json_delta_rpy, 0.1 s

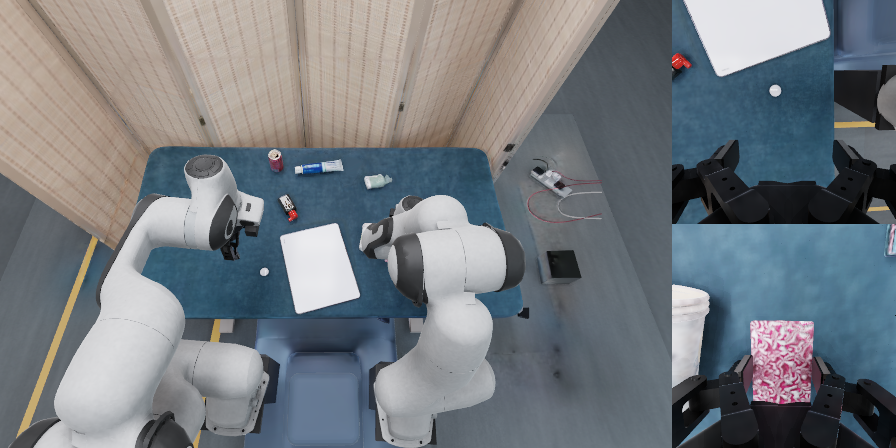R 442 -225 16, 0 0 -100, -11 -99 0, 52. L 323 242 297, -4 2 -100, -100 2 4, 85. Camera -42 -28 1174, 44 1 -90, 6 -100 2

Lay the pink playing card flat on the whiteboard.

{"right": {"position": {"x": 0.2, "y": 0.2, "z": 6.7}, "grip": 0.41}}
